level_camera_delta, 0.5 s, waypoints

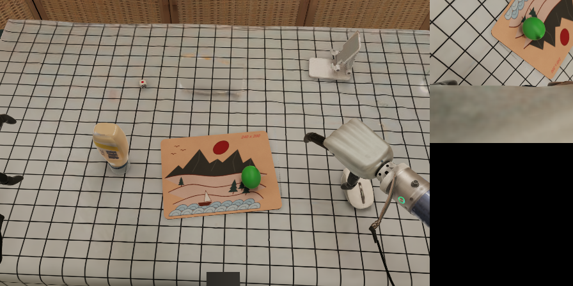R 218 717 389, -37 93 7, -62 -30 73, 104, tips -21 72 137, -29 161 139, -36 80 97, -44 81 71, -62 81 66. L -385 663 388, 40 77 51, -11 -51 85, 96, tips 4 72 140, 17 155 146, 22 76 85, 36 80 71, 53 80 66. Camera 845, -1 85 52, 100 1 0

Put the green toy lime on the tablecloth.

R445512509498477484500 L490502494504498501507t500499500
